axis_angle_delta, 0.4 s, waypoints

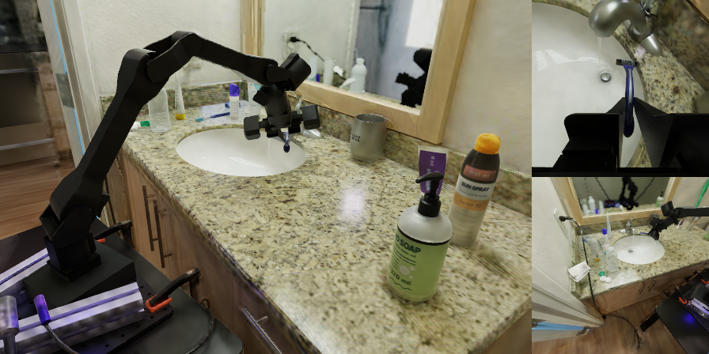R 548 -107 45, 59 13 -79, 48 -85 22, 10. Camera -247 -564 376, 75 49 -44, 55 -83 1

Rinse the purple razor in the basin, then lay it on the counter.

position: 2.6 7.0 -5.2; rotation: 0.33 0.71 0.62 6.0; gripper: 0.0
